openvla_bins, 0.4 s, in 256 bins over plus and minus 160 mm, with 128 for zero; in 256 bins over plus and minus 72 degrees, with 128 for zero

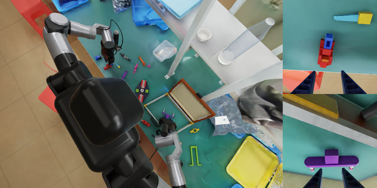R 193 179 983, 17 -17 97, -91 -40 9, 30. L -266 -247 1058, -18 34 92, 65 74 -15, 39. Camera 1044, 0 -23 -97

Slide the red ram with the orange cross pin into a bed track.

128 128 128 128 128 128 73 125 126 127 127 133 141 98
